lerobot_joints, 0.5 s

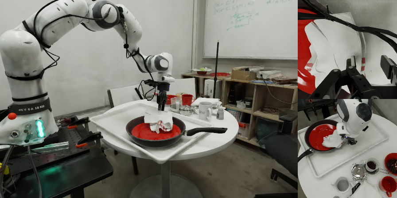R joints 5 54 1 -83 -10 120 71, 638 32 87, -27 -16 -95, 81 49 -31, 46. Camera 32 -776 450, 52 81 -28, 84 -55 -3
{"j1.pos": 4.9, "j2.pos": 53.6, "j3.pos": 0.6, "j4.pos": -82.8, "j5.pos": -9.9, "j6.pos": 119.8, "j7.pos": 71.0, "grip.pos": 53}

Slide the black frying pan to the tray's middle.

{"j1.pos": 4.7, "j2.pos": 52.7, "j3.pos": 0.5, "j4.pos": -83.9, "j5.pos": -10.0, "j6.pos": 120.1, "j7.pos": 70.8, "grip.pos": 52}
